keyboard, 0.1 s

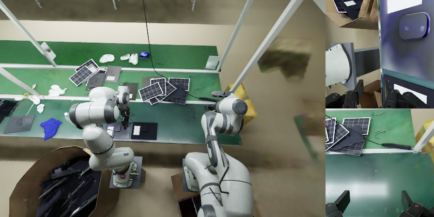R 336 856 464, 3 88 47, 100 0 -6, 88. L -321 1155 446, -3 73 -68, 6 69 73, 40. Camera 1265, -1 88 48, 100 1 0

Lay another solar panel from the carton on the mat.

L> a10 f1 s10 q1 l1
